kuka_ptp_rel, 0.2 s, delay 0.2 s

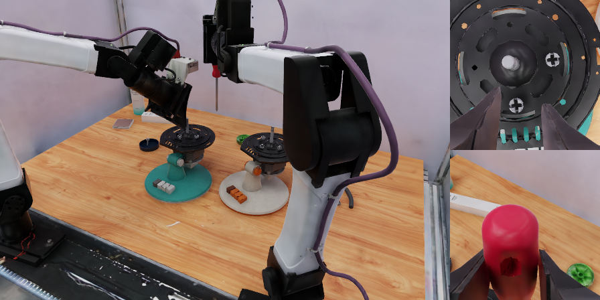R joints 39 84 74 9 9 0, 395 -21 368, 87 50 -2, 50 -87 -1, 28. L joints -40 88 70 -25 -14 -12, 341 61 188, 70 -28 -66, -37 -93 0, 26. Camera -369 -308 585, 81 28 -52, 33 -94 1

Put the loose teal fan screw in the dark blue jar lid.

R: GRIP(0.0)
L: PTP_REL {A1 0.10, A2 0.34, A3 -1.48, A4 1.74, A5 0.07, A6 0.09}
L: GRIP(26.5)
